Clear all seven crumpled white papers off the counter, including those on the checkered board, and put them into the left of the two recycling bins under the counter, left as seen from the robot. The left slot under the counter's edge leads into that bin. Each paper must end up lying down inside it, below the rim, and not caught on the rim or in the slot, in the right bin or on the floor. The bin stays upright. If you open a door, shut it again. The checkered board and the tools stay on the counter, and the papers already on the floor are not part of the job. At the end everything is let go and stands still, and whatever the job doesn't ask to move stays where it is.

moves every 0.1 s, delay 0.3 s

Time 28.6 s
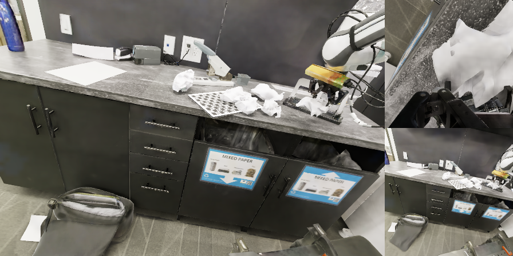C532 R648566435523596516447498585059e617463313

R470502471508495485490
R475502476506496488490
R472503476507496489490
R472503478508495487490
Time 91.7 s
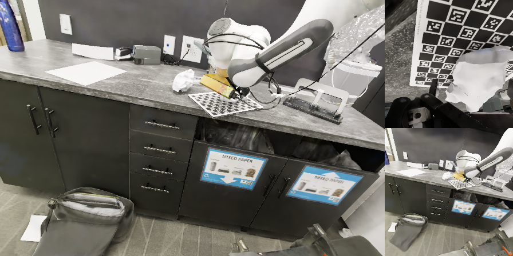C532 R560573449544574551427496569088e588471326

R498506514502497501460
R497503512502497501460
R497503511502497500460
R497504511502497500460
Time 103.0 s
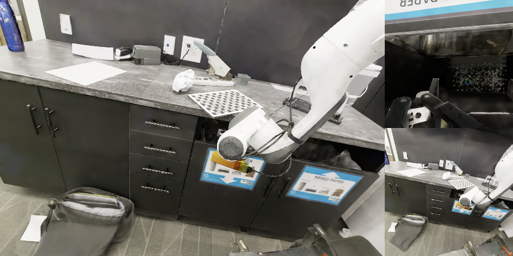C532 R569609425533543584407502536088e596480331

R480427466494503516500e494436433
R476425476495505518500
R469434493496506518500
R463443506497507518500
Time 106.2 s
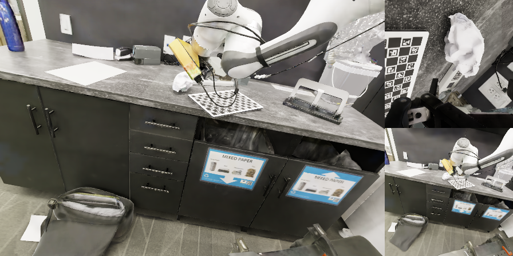C532 R510552451492566575432441545088e596474328

R493508497496502501500
R494508497496502501500
R495508496496502501500
R495508496497502501500
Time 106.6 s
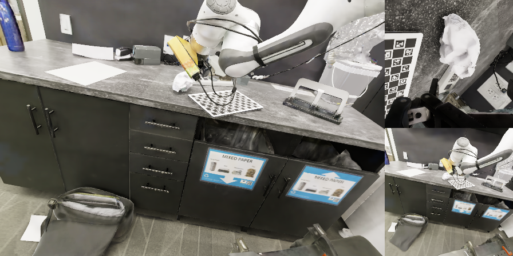C532 R509552453491566574434441545088e595475329

R496507496497502500500
R498505498
R501503500
R503501501
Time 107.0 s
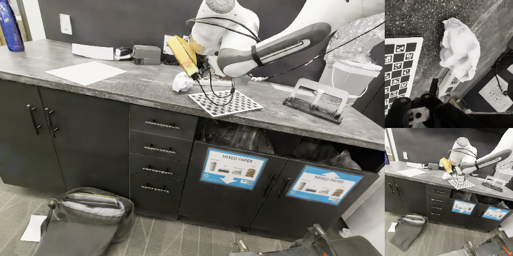C532 R508553452491568573435441547088e595476329

R503501501
R503500501
R502500500
hold
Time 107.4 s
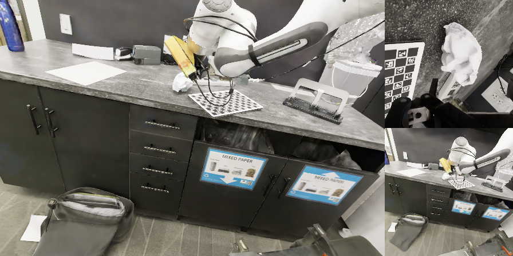C532 R507554452492569572435442549088e594476330

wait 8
R498509510
R496520520
R494524523500501499500
R490532529
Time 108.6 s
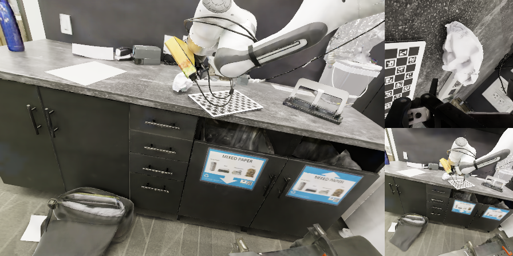C532 R507554452492569572435442549088e593476330

R488536534
R490530530
R492529531
R494528531
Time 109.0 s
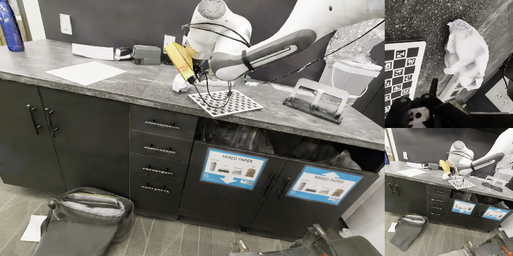C532 R507559457495569572435443550088e590481333

R495525529
R495523526
R495517519502499501460
R496512514502499501460
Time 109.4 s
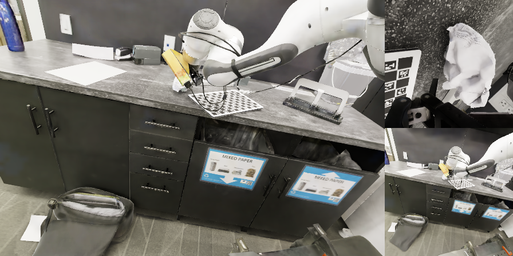C532 R506566464495570571435444551088e587490337

R497508510502499501460
R498506507502499501460
R498506506502499501460
R499507505501499501460
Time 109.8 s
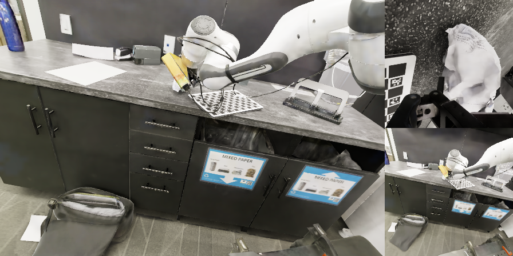C532 R505570468495570571435444551069e585495339

R499507504501499501460
R498506503500500501460
R498506501500500501460
R499505500
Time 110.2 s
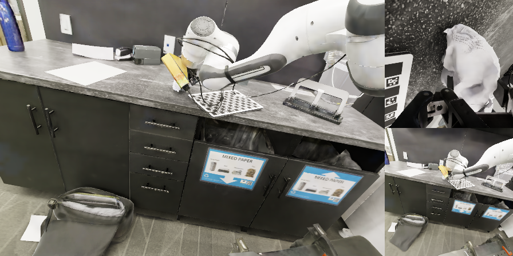C532 R505570469495569572434443550053e584496339

R499505499
R499505498
R499504498
R494497494
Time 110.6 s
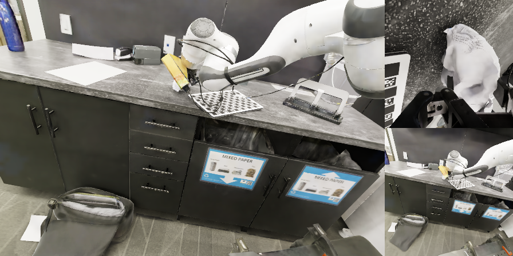C532 R505570470495568573434443549053e584498340

R489491489
R477476479
R467461470
R474464473
R489471479
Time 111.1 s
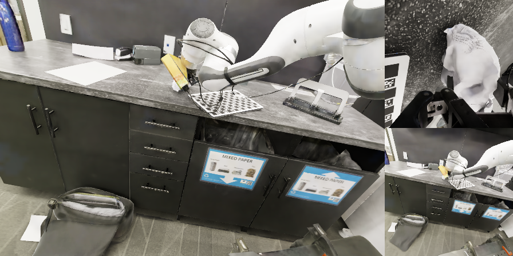C532 R503570470494568573434442549053e584498339

R502482484499503498490
R510490488498503498490e502476491
R511492489498503498490
R511491489498503498490
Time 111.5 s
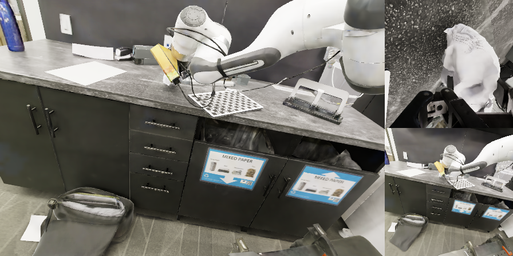C532 R493563465491567573435441547053e581495338

R507489490
R504488491
R502491493
R500494496
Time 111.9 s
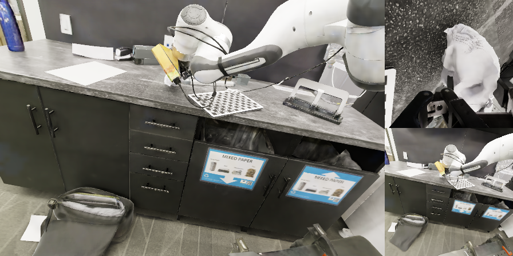C532 R495563464493569572435442549053e581493338

R500498498
hold
R498502501
R498502502
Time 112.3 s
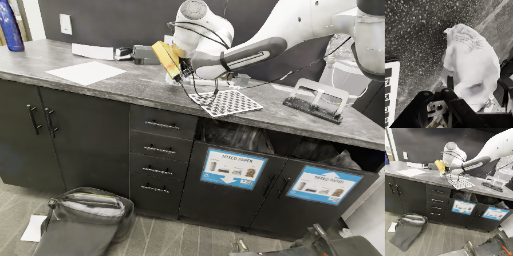C532 R496560462495569572435443550053e581489336

R498501502
R498501502
R498501502
R498501502
R498501502
R498501502
R506499490501500498490
R514497477502501496490
R522494465503502493490
R522491467504502492490
R527487462504502490490
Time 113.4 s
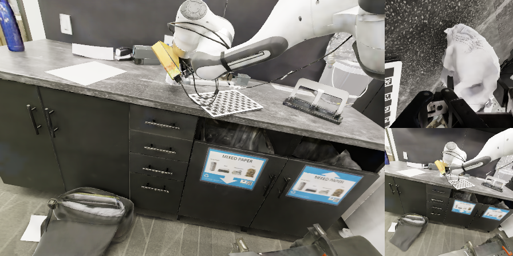C532 R497561461495569572435443550053e582488336

R531486458505503489490
R534486453506503488490
R530487461505502489490
R531487460505502489490
